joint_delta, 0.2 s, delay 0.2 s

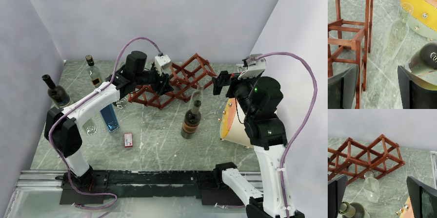R joints 10 49 77 -35 0 0, 267 -257 422, 98 17 -11, 17 -99 0, 87. L joints -38 98 88 -13 28 8, 353 -61 275, 35 -87 -34, -92 -39 6, 58. Camera -191 -10 947, 52 -4 -85, 0 -100 4

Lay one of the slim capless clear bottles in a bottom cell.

L435643594579557528501
